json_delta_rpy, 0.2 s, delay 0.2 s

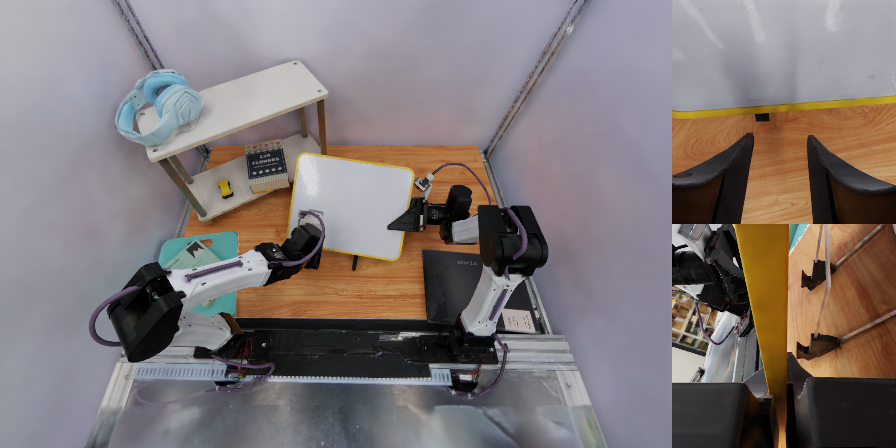R 326 -141 124, 6 100 -2, 58 -5 -82, 3. L 250 102 80, 66 -17 -73, -24 -97 1, 35. Camera -113 11 861, 51 2 -86, 2 -100 -1

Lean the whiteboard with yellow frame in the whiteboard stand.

{"right": {"position": {"x": 0.1, "y": 0.0, "z": -0.3}, "rotation": {"roll": 0.1, "pitch": 0.0, "yaw": 0.1}, "grip": 0.00}, "left": {"position": {"x": -3.4, "y": -3.7, "z": 10.3}, "rotation": {"roll": 0.9, "pitch": -1.5, "yaw": -0.7}}}
